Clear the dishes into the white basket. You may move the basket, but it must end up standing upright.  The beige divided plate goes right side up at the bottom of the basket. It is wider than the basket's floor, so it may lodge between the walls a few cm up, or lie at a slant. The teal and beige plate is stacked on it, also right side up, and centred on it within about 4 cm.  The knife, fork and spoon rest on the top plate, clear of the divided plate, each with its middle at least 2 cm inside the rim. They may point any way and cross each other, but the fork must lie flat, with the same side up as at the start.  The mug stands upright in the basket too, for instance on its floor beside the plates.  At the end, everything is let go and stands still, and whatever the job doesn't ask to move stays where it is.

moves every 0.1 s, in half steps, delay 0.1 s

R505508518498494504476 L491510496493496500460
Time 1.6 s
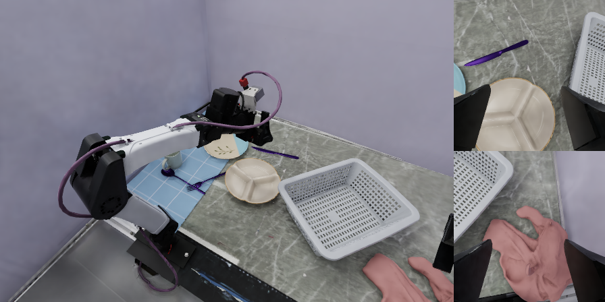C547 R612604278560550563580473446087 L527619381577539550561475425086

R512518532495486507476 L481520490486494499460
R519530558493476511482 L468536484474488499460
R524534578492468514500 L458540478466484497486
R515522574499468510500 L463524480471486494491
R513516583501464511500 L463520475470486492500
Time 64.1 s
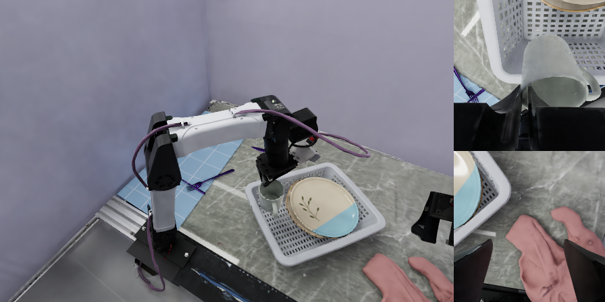C547 R617620296522576562595499468086 L528634339520598506531499405006

L529602506496500516494
L524602505496500516494
L520594502495500515494
L514580501496500514494
L509572500497500511494
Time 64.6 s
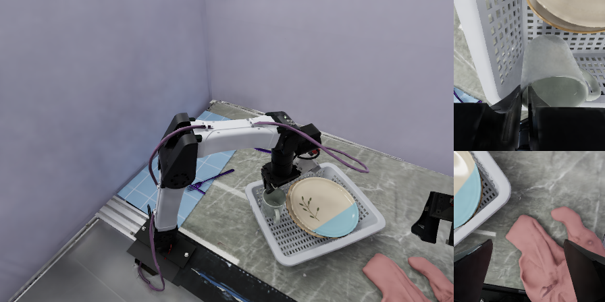C547 R617620296522576562595499468086 L532647341514599504531499405006

L507566496497500511494
L504566495497500511494
L501560495497500511494
L499558494497500511494
L499556494497500511494
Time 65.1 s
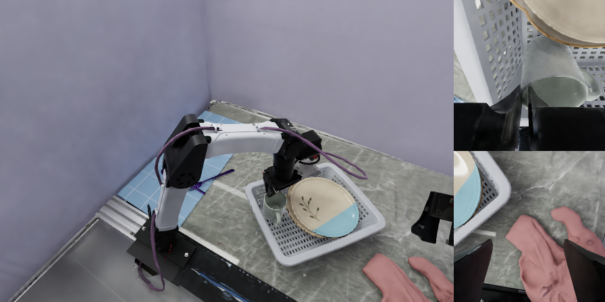C547 R617620296522576562595499468086 L534652341513599504531499405006

L499556494497500511494
L499554494497500511494
L496556493497500511494
L495556491497500511494
L493552492497500511494
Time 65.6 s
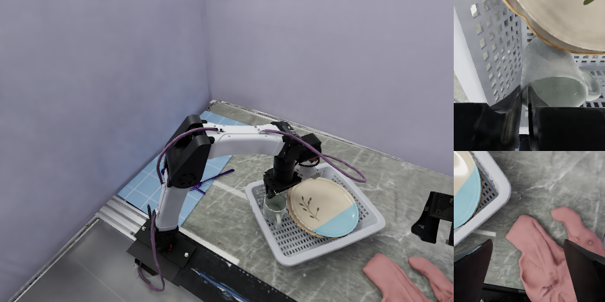C547 R617620296522576562595499468086 L534655341513599504531499405006

L493546492497500511494
L494542494497500511494
L494542494497500511494
L493542492497500511494
L493542492497500511494
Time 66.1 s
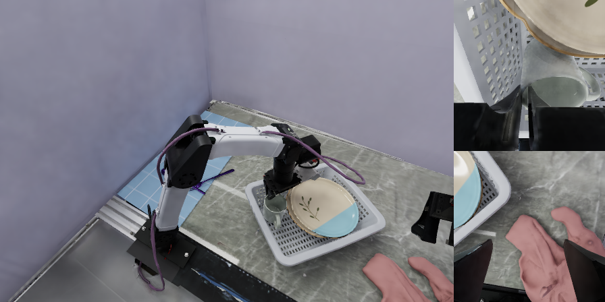C547 R617620296522576562595499468086 L535656341513599504531499405006

L493536492497500511494
L494522494498498508494
L496510498
L496510498
L496510498
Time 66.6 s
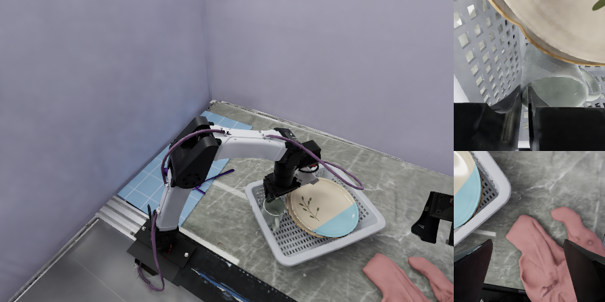C547 R617620296522576562595499468086 L534659341510599503531500405006

L496508498
L497506499499500503522
L497502499499500503522
L497502499499500503520
L498494501
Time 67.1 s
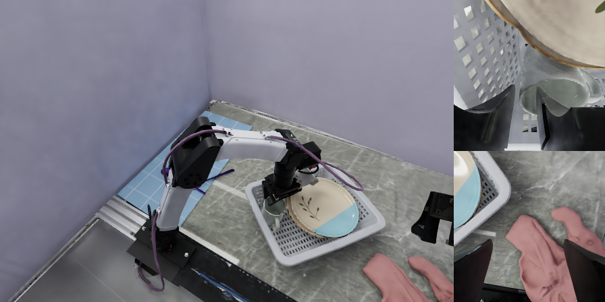C547 R617620296522576562595499468086 L534661340509600503532500405026

L498476501
L498464501
L494440501501500497500
L494416501502500492500
L483394503504500486500
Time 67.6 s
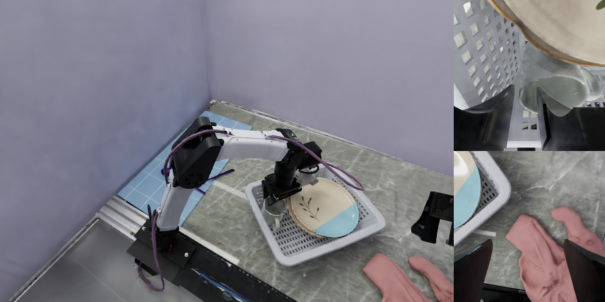C547 R617620296522576562595499468086 L534659340508600502532500405027

L471374502505498481500
L458370508508490477500
L451372512510482473500
L442404519509468476500
L430440526509456483500
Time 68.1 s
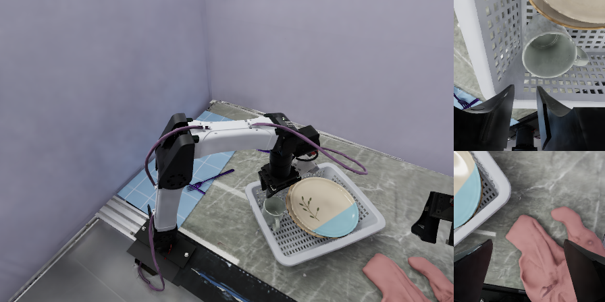C547 R617620296522576562595499468086 L529642340518598506536499407027

L419472528506448490500
L424484532508444491500
L432482534511442487500
L437476538513442483500
L438474540515440482500
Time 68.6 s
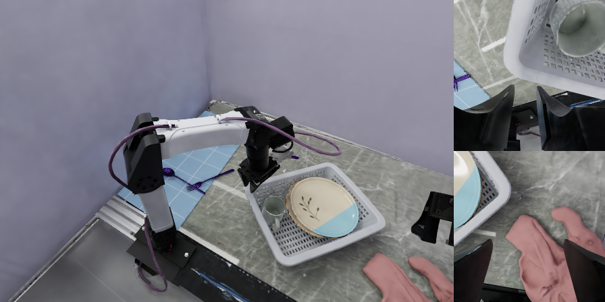C547 R617620296522576562595499468086 L514642343516598513564500423027

L438478540516440484500
L438484540517440486500
L438488540518440487500
L436494541519440489500
L437498543519440489500
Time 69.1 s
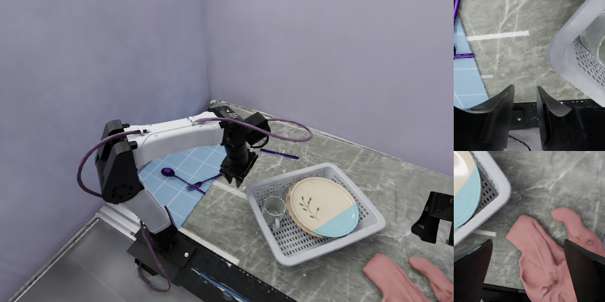C547 R617620296522576562595499468086 L503642347513597522584501446027

L438504545520440491500
L436506546520440491500
L437510547521440493500
L435512547522440494500
L435512547522440494500
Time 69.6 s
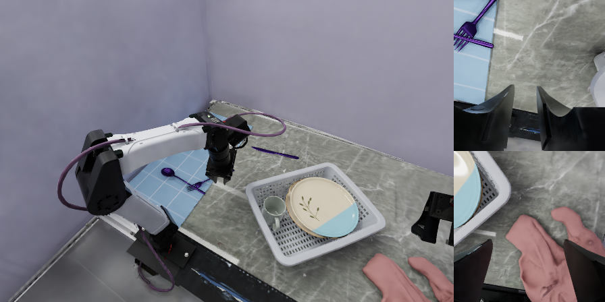C547 R617620296522576562595499468086 L491647352505595531598502479027

L435514547523440496500
L433514548523440496500
L433514548524442498500
L433514548525442500500
L432514546523442500500
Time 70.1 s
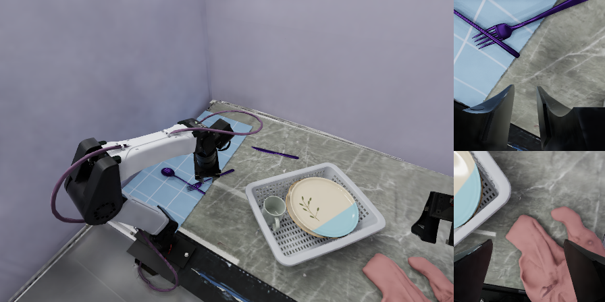C547 R617620296522576562595499468086 L479653358491593536599503514027

L430514547524442502500
L427514546524440502500
L427514546524440505500
L427516546522442506500
L426518544521442509500
